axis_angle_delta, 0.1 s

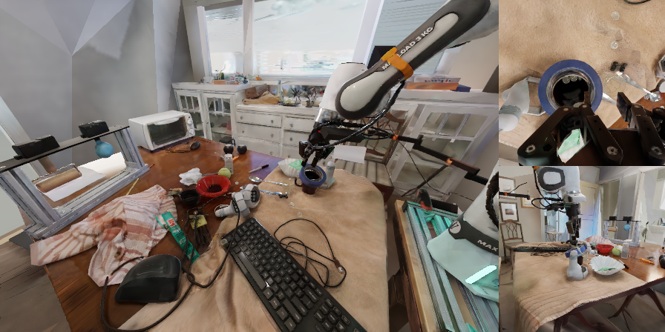R 466 -69 165, 18 7 -98, 74 65 18, 40. Camera 360 544 498, 46 -73 -51, -85 -52 -2

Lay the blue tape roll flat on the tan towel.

position: 0.9 -0.5 -0.4; rotation: -0.49 -0.30 -0.82 1.7; gripper: 4.0
